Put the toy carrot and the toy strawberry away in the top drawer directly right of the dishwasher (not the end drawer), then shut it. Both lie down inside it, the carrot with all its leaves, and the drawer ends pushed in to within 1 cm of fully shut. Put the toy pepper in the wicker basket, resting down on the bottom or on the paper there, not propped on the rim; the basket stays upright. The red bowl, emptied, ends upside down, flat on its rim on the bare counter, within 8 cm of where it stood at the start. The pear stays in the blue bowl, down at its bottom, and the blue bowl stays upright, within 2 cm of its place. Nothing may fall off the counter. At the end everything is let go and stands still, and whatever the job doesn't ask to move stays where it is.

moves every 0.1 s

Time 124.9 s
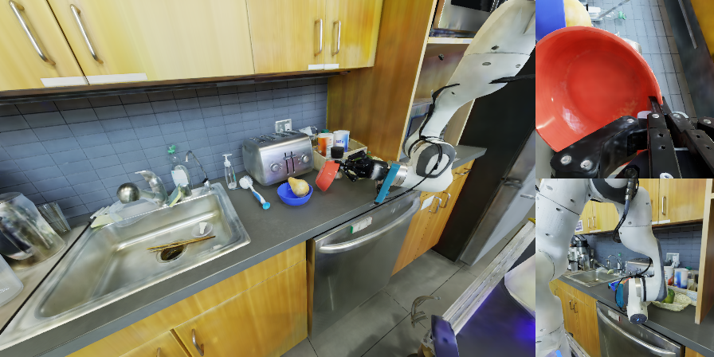C525 R559564408408482534517402493003e645464353

hold
hold
hold
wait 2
R500500501499500499514
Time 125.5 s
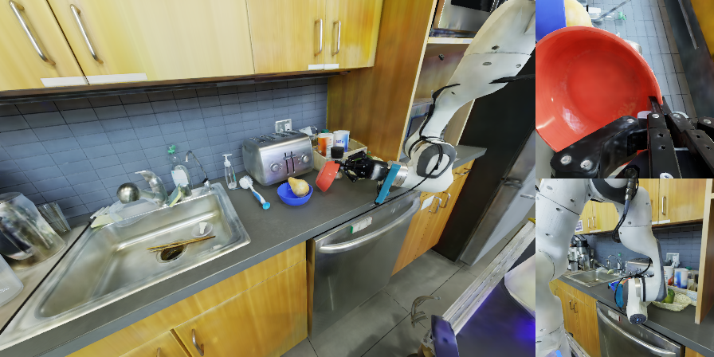C525 R559564408408482534517402494003e645464353

R500500501499500499509
R500501501499500499508
R499501500
R499502500
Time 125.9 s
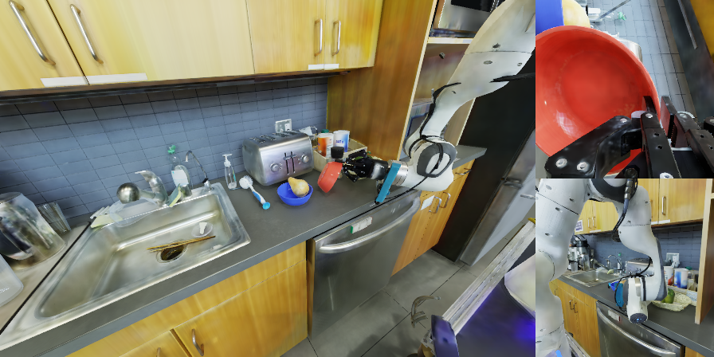C525 R559564408407482533517402494012e645463352

R499503500
R499502501
R500502501
hold
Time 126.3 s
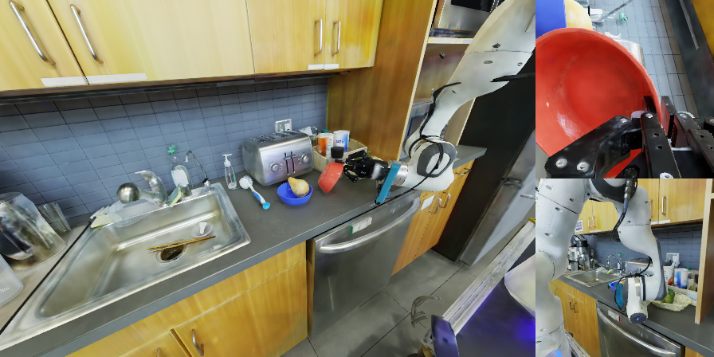C525 R559564407407483533516401495012e645463352

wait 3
R503502500
R506503499500501499500
R510505497499500497500
R513506496499500496500
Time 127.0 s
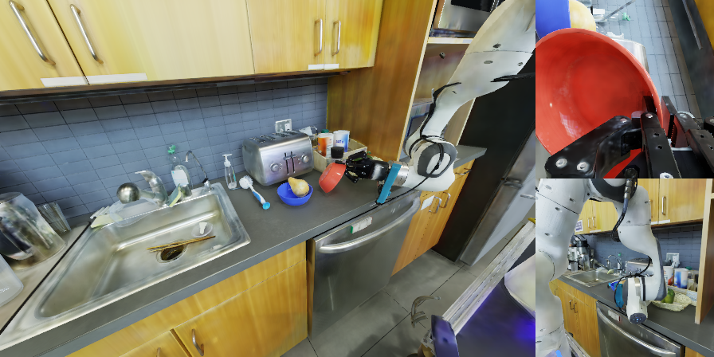C525 R560566407407485534515401495012e645463352

R516507495498500494507
R517506494498500493507
R517507493497499490513
R517507493496499489507
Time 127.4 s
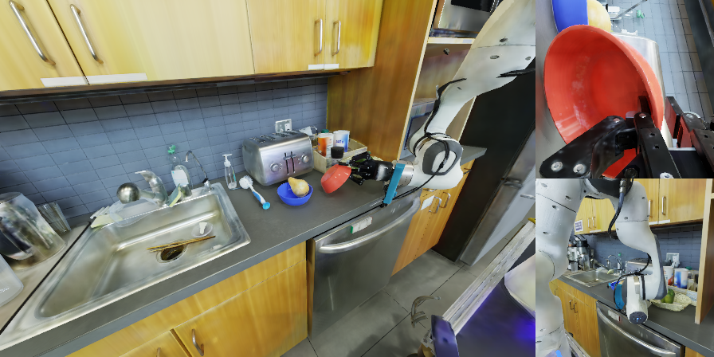C525 R563569407407493535507400498023e644460349

R516507493496499487515
R514508492496499486509
R511509493495499485517
R508510493495499484510
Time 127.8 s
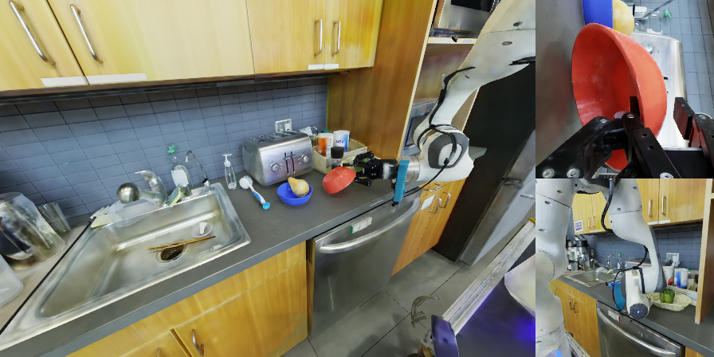C525 R567573406407508535493400504041e641455343

R504510495494499483520
R501511496494499483511
R497511498494499483522
R495512499494499483513
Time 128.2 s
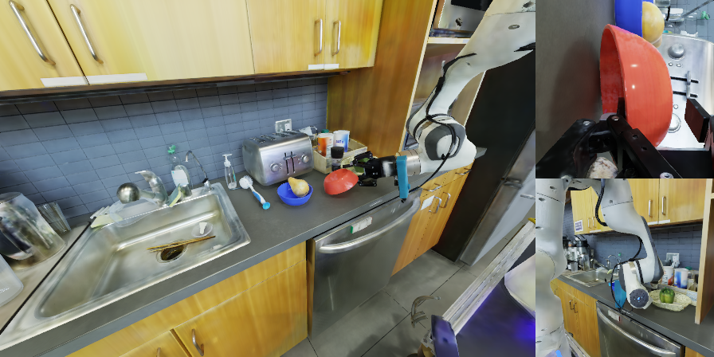C525 R568577405410527533475404510060e636451336

R496515499494499483524
R498517499495500483517
R500517500495500485519
R500517502496500486514
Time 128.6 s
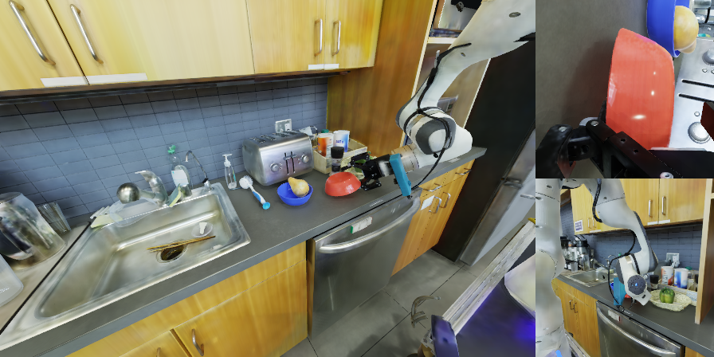C525 R567582404415543531460410516081e632448332

R500511504497500491506
R498506505499499496500
R504503503499499496500
R511503501498499495500
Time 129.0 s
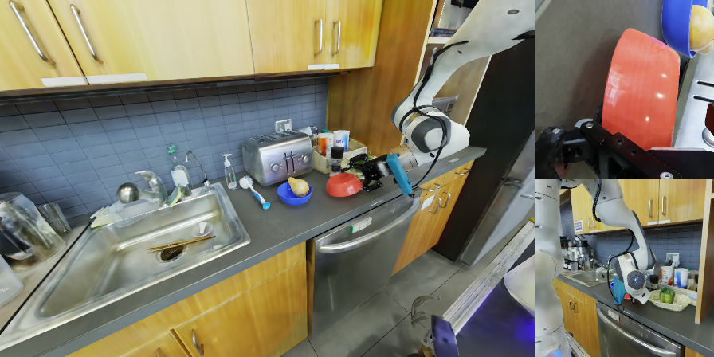C525 R568585403419550530453414518087e630448331

R517503498498499493500
R521501494497498492500
R523500491497498491500
R525498489497498491500
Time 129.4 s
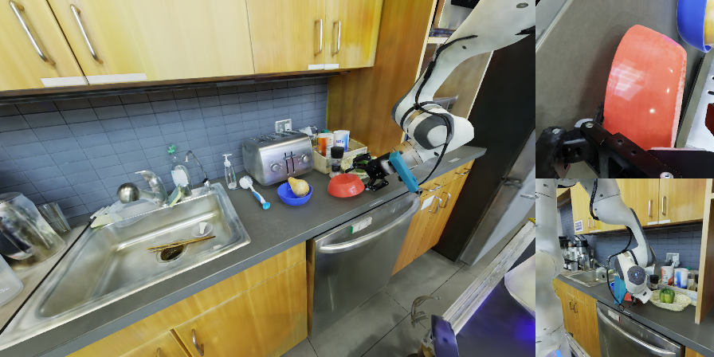C525 R574586403424558529446418522087e629447326

R524483489497497491500
R523468489497497490500
R522452489496498489500
R522441489497498488500
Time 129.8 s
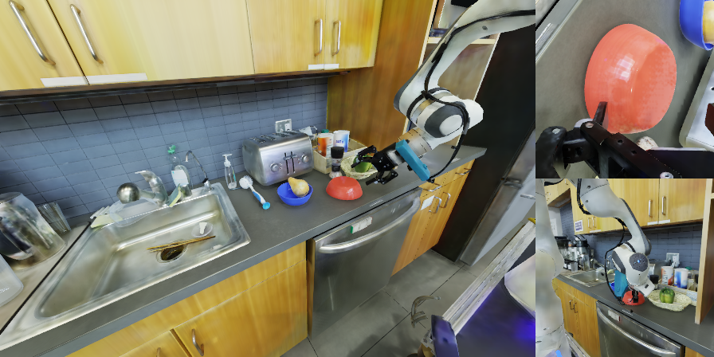C525 R580578402429565526439424525087e627444314

R516454488498498490500
R510472488499498493500
R505490487499498497500
R503502488498497499500
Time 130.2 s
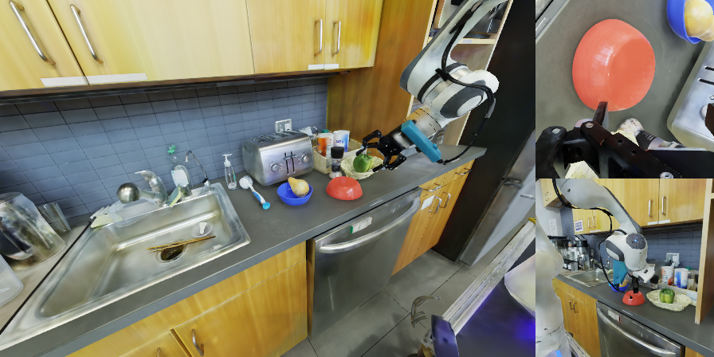C525 R583567401434570528435428525087e623442298

R502506491497497499500
R500506494497496500500
R499503497498497500500
R499502499
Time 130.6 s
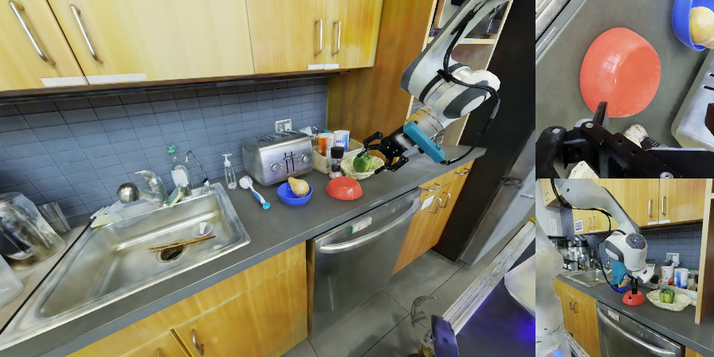C525 R583568399434571525433430525087e623442297

R500502501
R500501502
R500501503
R499500503
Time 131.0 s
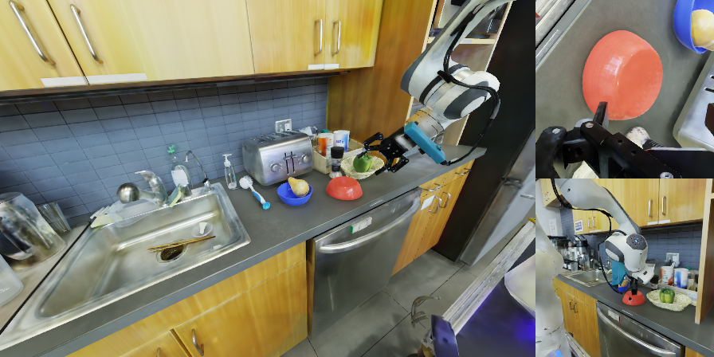C525 R583569398434571524433430525087e623442298

R499499504
R499498504
R500498503
hold
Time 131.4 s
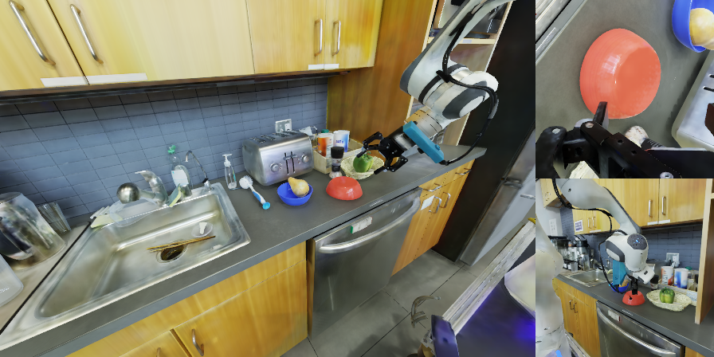C525 R583569399434571524434429525087e623442298

hold
hold
hold
hold
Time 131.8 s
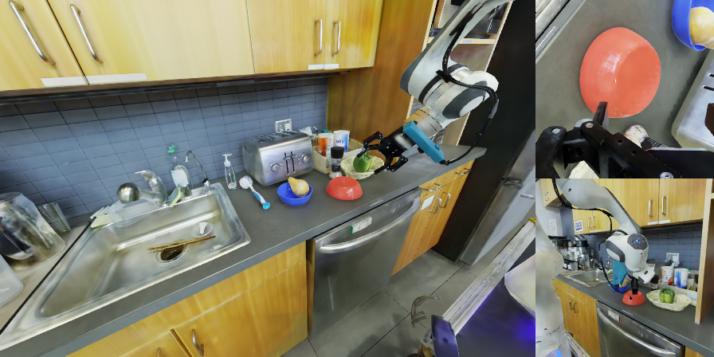C525 R583568399434571524434429525087e623442298

hold
hold
hold
hold
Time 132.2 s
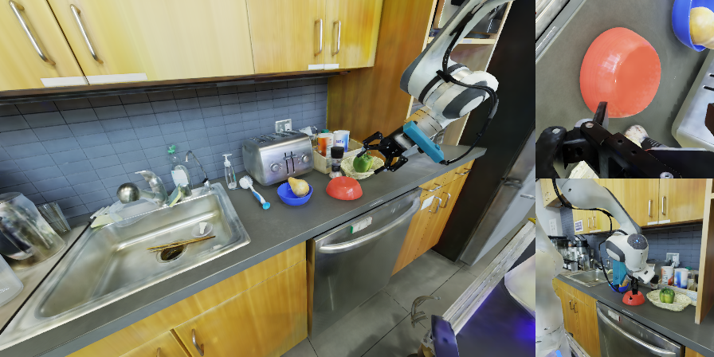C525 R583568399434571524434429525087e623442298

hold
hold
hold
hold
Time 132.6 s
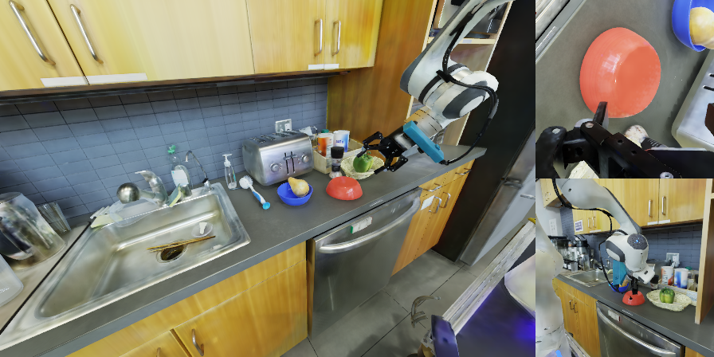C525 R583568399434571524434429525087e623442298

done
